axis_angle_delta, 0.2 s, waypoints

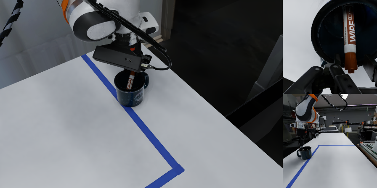R 674 22 104, 15 11 -98, -56 83 1, 39. Camera 367 -493 674, 36 54 -76, 83 -56 0

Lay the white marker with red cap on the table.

position: 0.1 0.1 0.0; rotation: -0.43 -0.20 -0.88 1.1; gripper: 0.0
